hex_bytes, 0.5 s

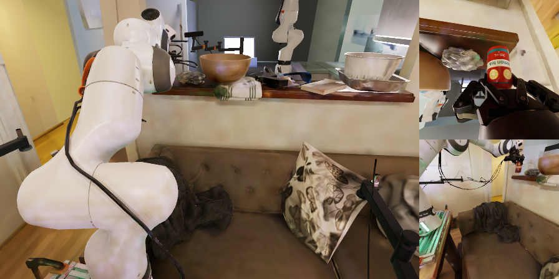R -230 202 1273, -3 65 76, -100 0 -4, 66. Camera 1072, 0 44 90, 100 0 0

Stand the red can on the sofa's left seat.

8057FC80E800800800B60
